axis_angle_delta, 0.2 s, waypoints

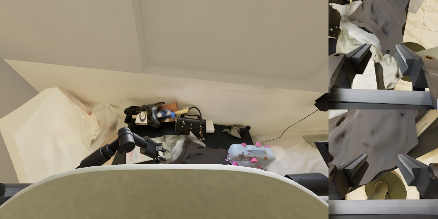R 265 -378 139, 35 -3 -94, -62 -76 -21, 53. L 379 4 239, 0 -53 -85, -100 -1 0, 44. Base. Camera 118 1 982, 66 0 -75, 0 -100 0

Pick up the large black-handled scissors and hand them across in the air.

right position: -0.2 -1.0 -0.2; rotation: 0.37 0.19 -0.91 2.4; gripper: 5.4
left position: 0.0 0.0 0.0; rotation: -0.34 -0.25 0.91 0.1; gripper: 4.5
base: 0.0 0.0 0.0
